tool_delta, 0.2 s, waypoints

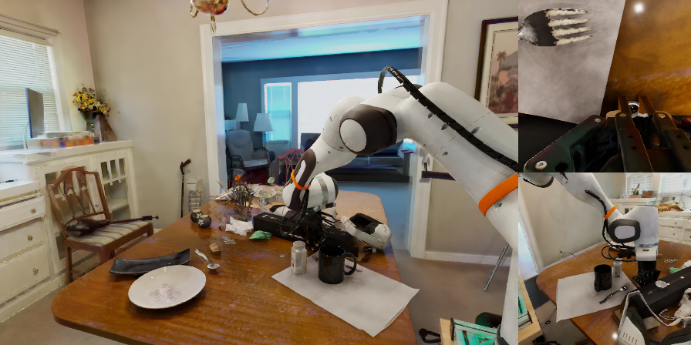R 205 505 1041, 9 99 10, -78 0 63, 15. Camera 519, 0 19 98, 100 1 0

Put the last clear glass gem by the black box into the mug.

R510488464501501500485
